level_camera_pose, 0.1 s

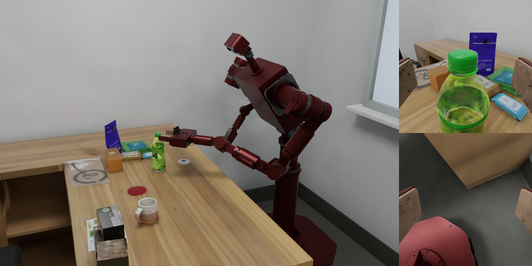R 143 934 2258, -51 84 -19, -2 20 98, 74. L -170 658 1769, -93 1 36, 36 0 93, 74. Base. Camera 849, 0 34 94, 100 0 0
R536733814449584481498520598074 L457665692407501536536500593074 B500500500

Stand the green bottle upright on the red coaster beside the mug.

R536734814449584481498520598074 L455663694407500536536498593074
